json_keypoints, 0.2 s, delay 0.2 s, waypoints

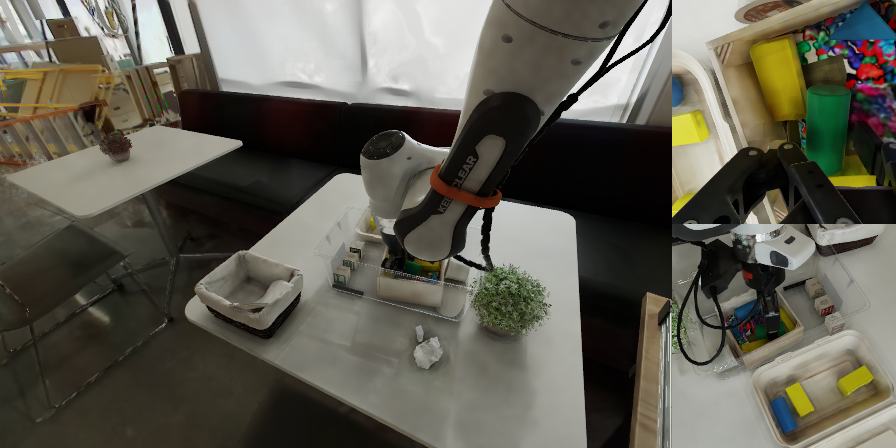R 535 -40 35, 2 -33 -94, -8 94 -33, 44. Camera 270 473 542, 56 -61 -56, -77 -64 -7
{"arm": {"points": [532.6, -0.9, 148.8, 537.0, -70.2, 45.8, 532.0, -10.1, 24.9]}}

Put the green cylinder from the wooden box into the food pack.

{"arm": {"points": [531.1, -1.2, 149.8, 533.0, -49.5, 39.5, 531.5, -30.2, 32.9]}}
